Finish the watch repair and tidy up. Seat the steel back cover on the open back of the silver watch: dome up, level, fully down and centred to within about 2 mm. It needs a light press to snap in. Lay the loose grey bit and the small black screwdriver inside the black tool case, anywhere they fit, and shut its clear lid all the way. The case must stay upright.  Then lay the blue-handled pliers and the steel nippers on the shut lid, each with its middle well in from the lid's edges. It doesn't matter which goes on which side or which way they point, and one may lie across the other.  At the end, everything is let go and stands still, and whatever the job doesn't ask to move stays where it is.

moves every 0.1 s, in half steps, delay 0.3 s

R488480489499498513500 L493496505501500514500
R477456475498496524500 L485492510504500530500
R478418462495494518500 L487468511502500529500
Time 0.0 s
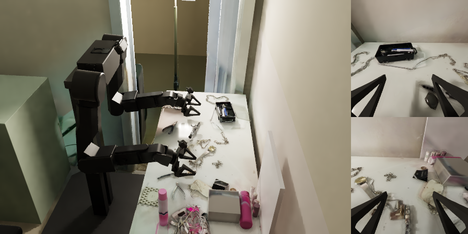C534 R522752517592537491491497400099e401749517 L535751630593536490490499401099e417749653

R483408453494496515500 L498450515505500524500
R485410457494496515500 L500452521505500524500
R481418461495494518500 L495460520504500525500
R482420460495494518500 L495462520506500526500
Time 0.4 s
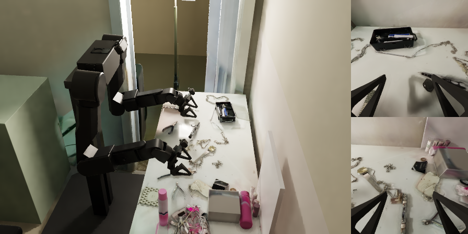C534 R516751515583556494495498400099e402748512 L530755630582557490489498401100e418749653

R483418458495494518500 L496462519506500526500
R482420460495494518500 L498460520504500525500
R481420457494494515500e532398339 L496464519504500525500
R479426460497492517500e521326277 L495466520506498526500
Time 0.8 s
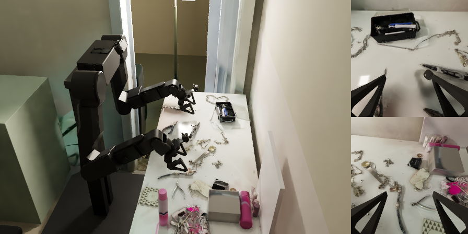C534 R510738508568573499501497400099e409742497 L526751633562578492489499401100e429748658

R469434453481484526500 L491470536523510529500e676272764
R477438468488486521500 L488472532521510528500e649292663
R482450487496488516500e520366421 L490476522517508523500
R482462483494492515500e509386443 L489484503508506518500
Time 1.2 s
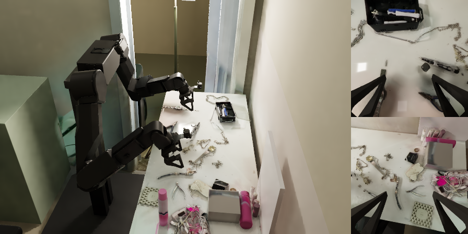C534 R505727501556583504504501400099e415726472 L524748634545589490493492401100e443738678

R491470483492494507500 L494490499502504508500
R495476493498496503500 L500486512504502505500
R492484498500494507500e503450483 L496486511503500511500e524450514
R494478490497496505500e501438478 L502482508505500507500e530448512
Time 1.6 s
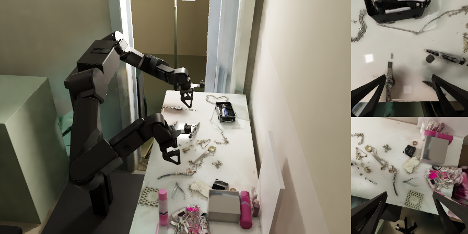C534 R501717495542590503511498401099e419696452 L521745637526596496490499401100e466707699

R493474480493498505500 L506482513505500503500
R495482493500498504500 L499492511503500506500
R496486495500498504500e500456488 L499494511502500508500
R495482488498498503500e497444485 L504488514503500506500
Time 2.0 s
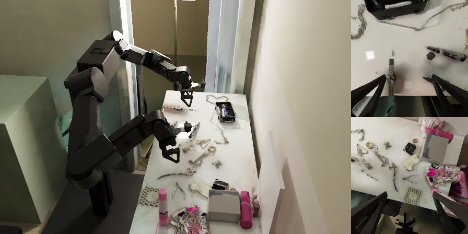C534 R499714494537593504513499401099e419687449 L521743638520598497490499401100e471699701

R495480481494498503500 L504488514e516458509
R500492493 L503492511e511468509
Re501486498 L505490515
R502498497e499486497 L504494509
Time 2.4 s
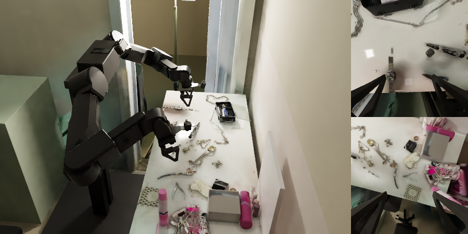C534 R498711493534594505515500401099e419680447 L519743638514599497488498401100e473696701

R500496491 L505494507
R501496494 L505494507
R504496498 L505494507
R504498498 L504496505
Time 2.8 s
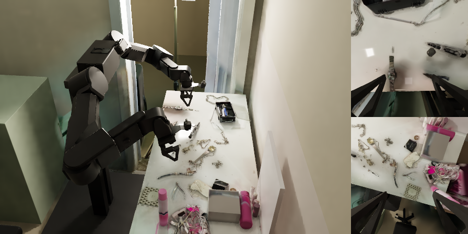C534 R497711494533594506516500401099e419679446 L519743639513599497489499401100e474693702

hold
hold
hold
hold
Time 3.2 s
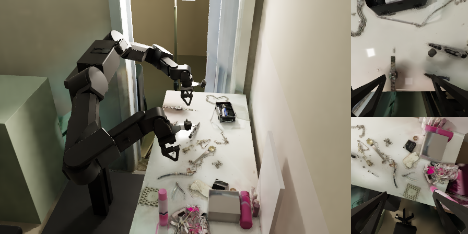C534 R498711493533594505515500401099e419678446 L519742639514599498489500401100e474692702

L503512483502514504460
L506524469503528506460
L509534459503530506462
L511538449502530508483e545488466
L510538446501534510500e551480463
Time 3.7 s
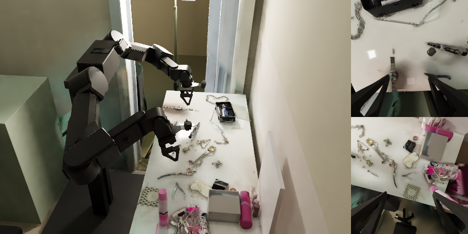C534 R498711493533594505515500401099e419678446 L520743638514599499481501402074e475692702

L518528457506534506500
L514536455504530509500
L507540447501532510500
L510534450500528507500e543486458
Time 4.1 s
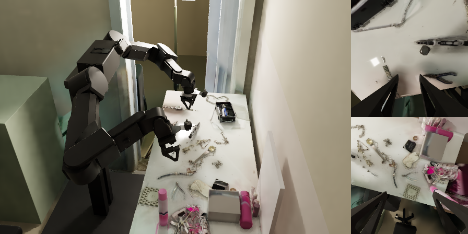C534 R498711493533594505515500401099e419678446 L521749631509600499458503409045e481689697

L510528462500524507500e542476462
L514518471502522504500
L507516476501510503500
L500516477500508504500
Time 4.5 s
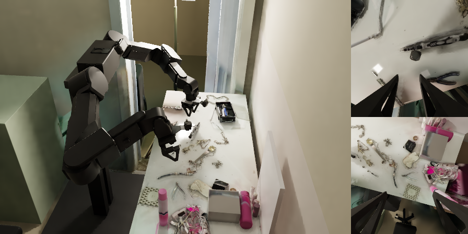C534 R498711493533594505515500401099e419678446 L522755623504600499439501421045e487688691

L501514475500512504500e524486474
L504514472501510503500e529480470
L508508474502512501500
L502512471498512503500
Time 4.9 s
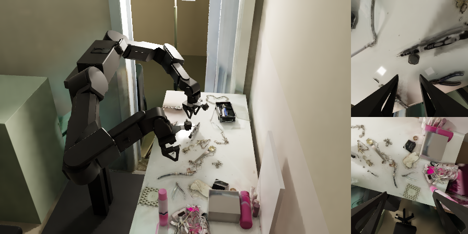C534 R498711493533594505515500401099e419678446 L523758621502600500432501427045e491686688

L501516475500510504500
L503512479500508504500e518490476
L502506480e515488481
L507500488
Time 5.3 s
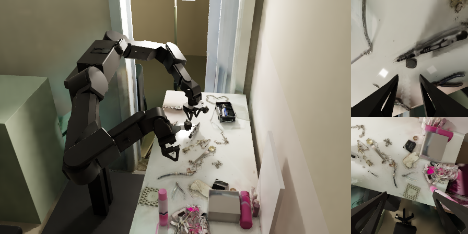C534 R498711493533594505515500401099e419678446 L524759619501600500427501432045e494684685

L501502487
L501504487
L499504486
L500502488
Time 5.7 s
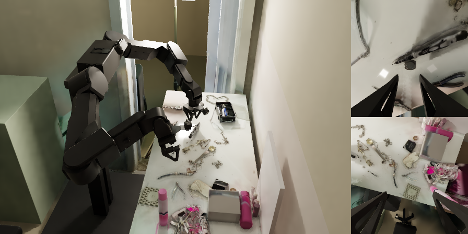C534 R498711493533594505515500401099e419678446 L524760618499600500425500434045e495682684

L498502492
hold
hold
hold
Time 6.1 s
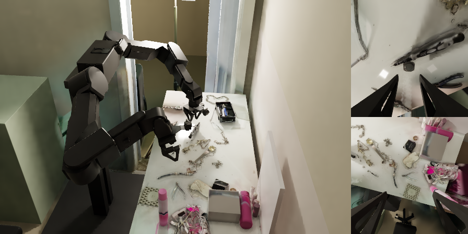C534 R498711493533594505515500401099e419678446 L525760616499600500425500434045e496682683

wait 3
L500516500
L500528500500498500500
L496534502
L491528504
L492524507
L494522503
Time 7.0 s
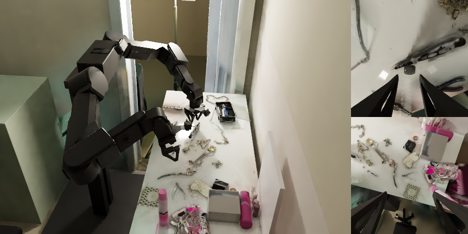C534 R498711493533594505515500401099e419678446 L526762615500600499425500434045e496683682

L492524502e504502493
L489522503e504500493
L494514503
L501508503
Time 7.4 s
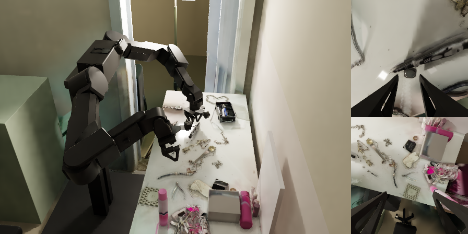C534 R498711493533594505515500401099e419678446 L526766616500600499425500433045e496685681

L499510502
L499510502
L501512503
L501512503
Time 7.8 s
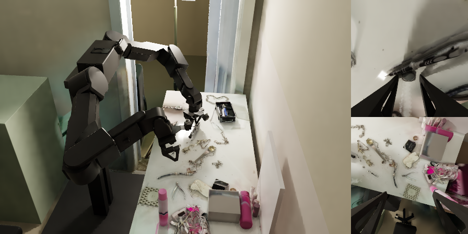C534 R498711493533594505515500401099e419678446 L525768616500600500425499434045e497685680

L499512502
L499512502
L499512502
L499512502
L499512502
L499512502
L499512502
L499512502
L499512502
L499512502
L499512502
L499512502
L499512502500498500495
L499512502500498500495
L499512502500500500495
L496512500500500500495
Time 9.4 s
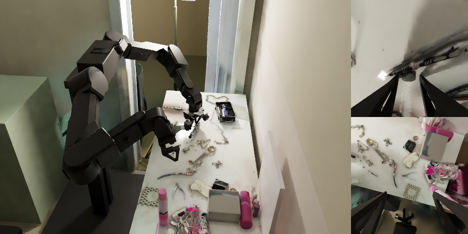C534 R498711493533594505515500401099e419678446 L525768616500600500425500434044e497685680

L496512500500500500495
L492512502501500503495
L492512502501500503495
L492512502501500503495
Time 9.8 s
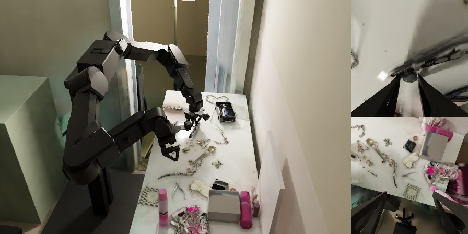C534 R498711493533594505515500401099e419678446 L526768616501600499426500433037e497685680

L491512504501500503495
L491512504502500504495
L491512504502500504495
L491512504502500501495
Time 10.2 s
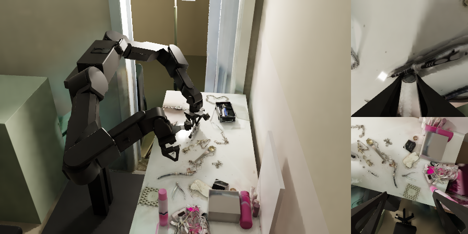C534 R498711493533594505515500401099e419678446 L526768616501600499426500433030e497685680

L491492504502500501509
L488474505
L478464527499492502500
L470458548498482499500
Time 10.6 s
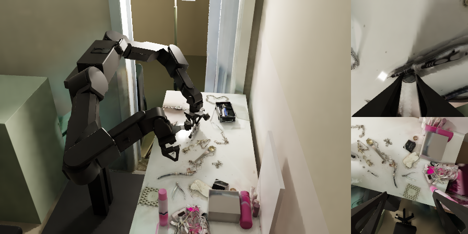C534 R498711493533594505515500401099e419678446 L526768616501600499426500433029e497685680

L466464575498476499500
L463476578498474499500
L460484567498476499500
L447492560498478503500
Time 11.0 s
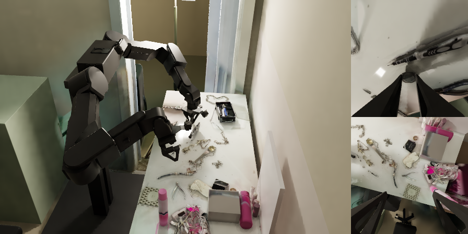C534 R498711493533594505515500401099e419678446 L522765621500600501432500426030e494684685

L449490565498476503500
L455488566497476501500
L455488571497476501500
L452488567499476502500
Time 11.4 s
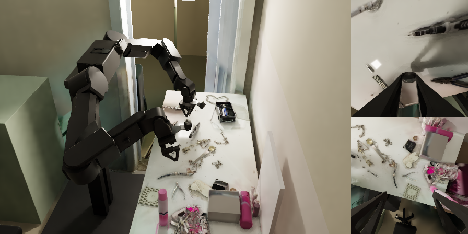C534 R498711493533594505515500401099e419678446 L518763633500600501445501416030e487682694

L455486562499478502500
L467488538497488501500
L472490532500490500500
L473490531499488502500
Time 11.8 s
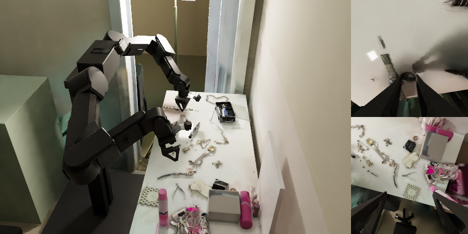C534 R498711493533594505515500401099e419678446 L511762646500600501462501408030e478679704

L471490534499488502500
L477490535500488500500
L479490525497492501500
L479492520500494500500
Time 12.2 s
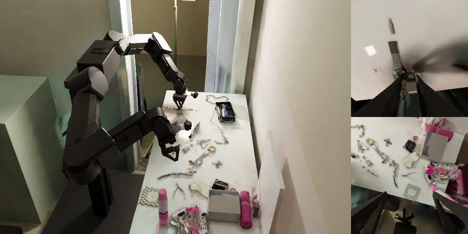C534 R498711493533594505515500401099e419678446 L507761652500600500470500405030e472677708

L481492521500494500500
L481492517499496502500
L481490521499494502500
L483490518
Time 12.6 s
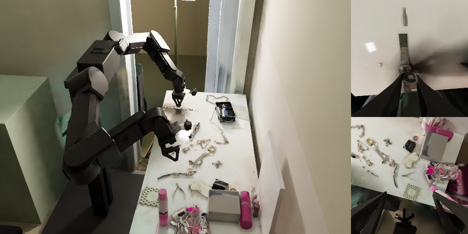C534 R498711493533594505515500401099e419678446 L505761657500600500477501403030e469676711

L483490513
L486492508
L488492505
L487492506
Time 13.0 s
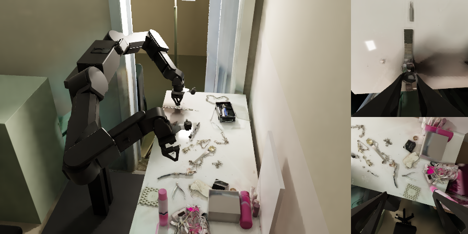C534 R498711493533594505515500401099e419678446 L504761659500600500480500402030e467675713

L487492506
L487492506
L493494505
L496498502
L497498501
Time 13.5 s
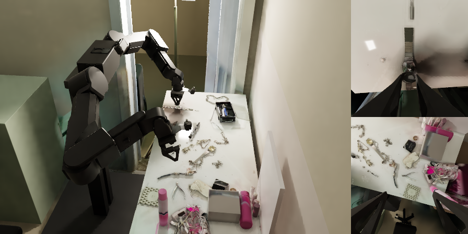C534 R498711493533594505515500401099e419678446 L503760660500600500480500402030e466675713

hold
hold
hold
hold
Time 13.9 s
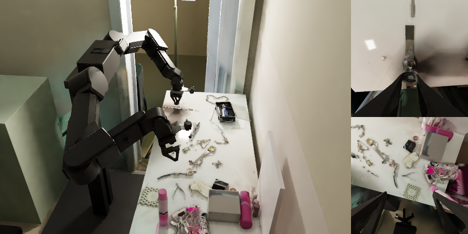C534 R498711493533594505515500401099e419678446 L502760660500600500480500402030e465674714

L506504497500498500500
L512508495
L515510495
L515512495
L516518493
L514522492
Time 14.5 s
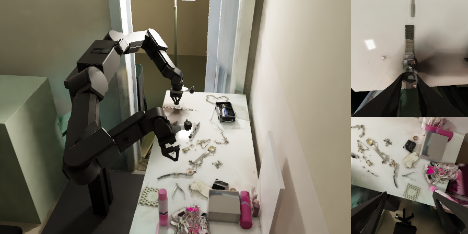C534 R498711493533594505515500401099e419678446 L502760660500600500480500402030e465674714

L510522490
L508516493
L508512493
L508510493
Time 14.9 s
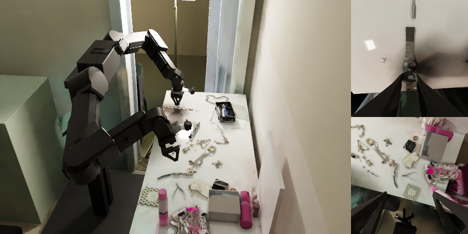C534 R498711493533594505515500401099e419678446 L503761660500600500480500402030e466675713

L508508493
L508508493
L506506494
L504504498
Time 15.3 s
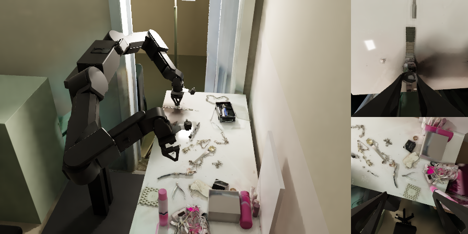C534 R498711493533594505515500401099e419678446 L503762660500600500481500402030e466675713

hold
hold
hold
hold
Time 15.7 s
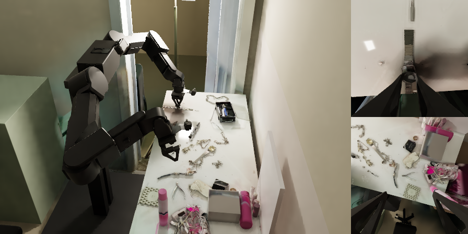C534 R498711493533594505515500401099e419678446 L504763659500600500481500402030e467676712

L503500499
L504500500
L504502500
L504502500
L502504501
L502506501
L500508500
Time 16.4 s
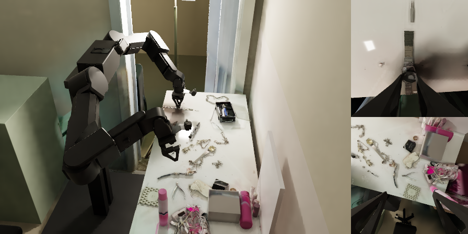C534 R498711493533594505515500401099e419678446 L505763659500600500480500402030e467676712

L497510501
L497512501
L497512501
L497512501
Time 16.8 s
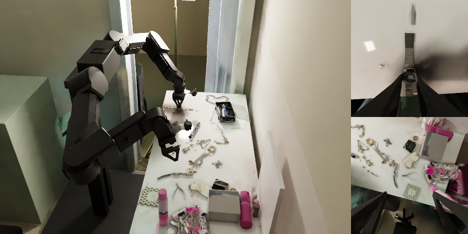C534 R498711493533594505515500401099e419678446 L506764659501600500481500402030e467677712

L496512500
L495514501
L495514501
L495510501
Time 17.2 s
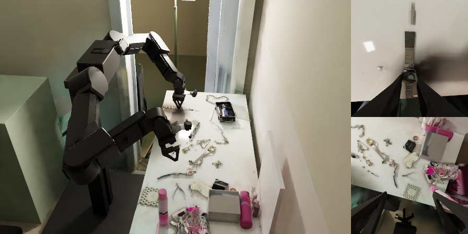C534 R498711493533594505515500401099e419678446 L506765659501600499481500402030e468678711

L495510501
L495510501
L495510501
L495510501
L495510501
L495510501
L495510501
L495510501
L495510501
L495510501
L495510501
L495510501
L494504503
L495498501
L495494501
L496488500
L496488500
L497490501
L499490502
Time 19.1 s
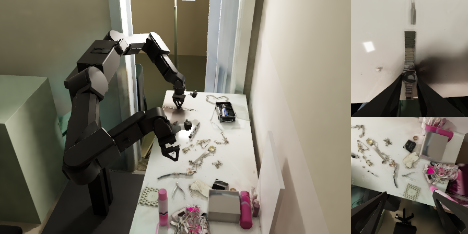C534 R498711493533594505515500401099e419678446 L506766659501600499480499402030e468678711

L501490503
L501490503
L499490502
L499492502
L500494500
L501494498
L502494501
L502494501
L501496503
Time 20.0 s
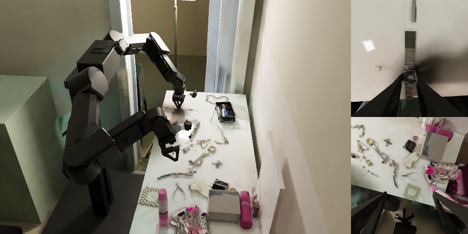C534 R498711493533594505515500401099e419678446 L505766659500600500481500402030e468678711

L501498503
L502498504
hold
hold
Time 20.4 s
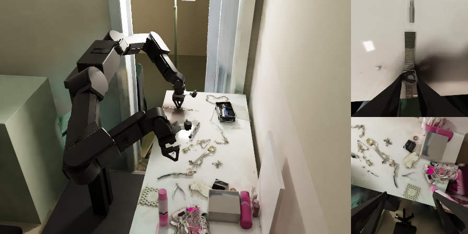C534 R498711493533594505515500401099e419678446 L505765659500600499480499402030e468678711

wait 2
L502504501
L500508500
L499512502
L499514502
L496514500
L497512498
L497510498
L497510498
L497510498
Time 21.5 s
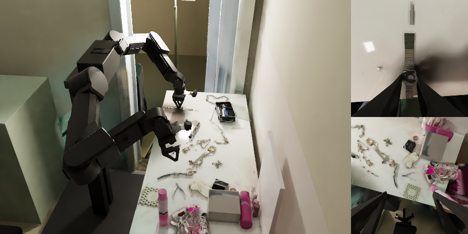C534 R498711493533594505515500401099e419678446 L506765659501600499480499402030e468678711

L495512497
L496510500
L495510501
L496508500
L497506498
L498502496
L498504496
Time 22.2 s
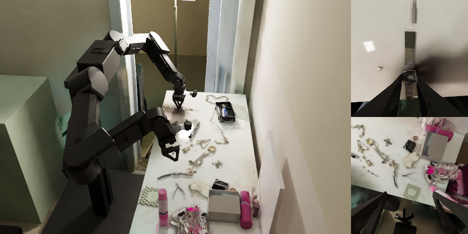C534 R498711493533594505515500401099e419678446 L505766660501600500481500402030e468678711

L498502496
L498504496
L499502497
L498502496
L499502497
L499502497
hold
L499502497
L499502497500500500514
L499502497500500500511
L498500499500500500505
L504494505
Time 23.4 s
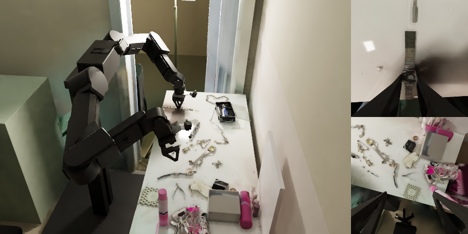C534 R498711493533594505515500401099e419678446 L505766660501600500481500402030e468678711

L504494505
L506494506
L504476505
L505460503
L533456494
L561456486
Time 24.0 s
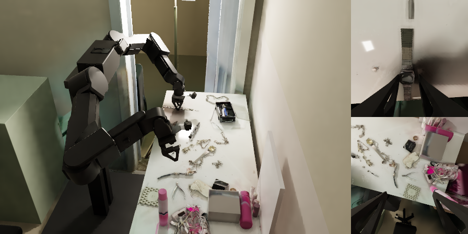C534 R498711493533594505515500401099e419678446 L504767659499600500480499402041e468678711

L582470482499498495500
L586486478
L576492479
L552492490
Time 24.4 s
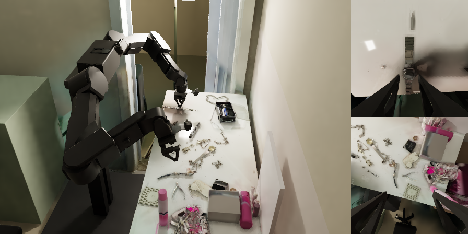C534 R498711493533594505515500401099e419678446 L509762659498600500481500402041e470677710

L543490493
L543490490
L546488485e517510482
L540488486e514510487
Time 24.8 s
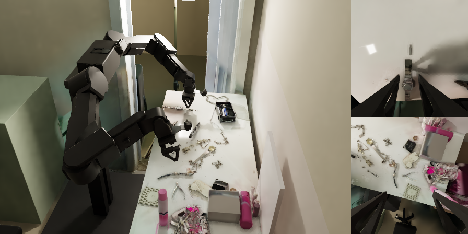C534 R498711493533594505515500401099e419678446 L520762656498600500481500402041e476678706

L533494491
L522500494
L521498491
L521498491
